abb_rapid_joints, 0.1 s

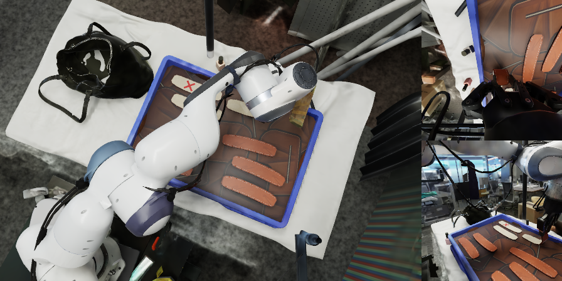R joints -28 43 -8 -71 17 108 -128, 631 -357 142, 2 20 -98, -100 6 -1, 41. Camera 229 -324 1272, 21 7 -97, 33 -95 0
MoveAbsJ [-27.6,43.4,-7.8,-71.0,17.5,107.9,-127.7], vmax, fine, tool0;
g_MoveTo 41.2;

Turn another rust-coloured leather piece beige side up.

MoveAbsJ [-31.8,53.2,-6.4,-56.9,18.6,101.0,-129.8], vmax, fine, tool0;
g_MoveTo 25.3;
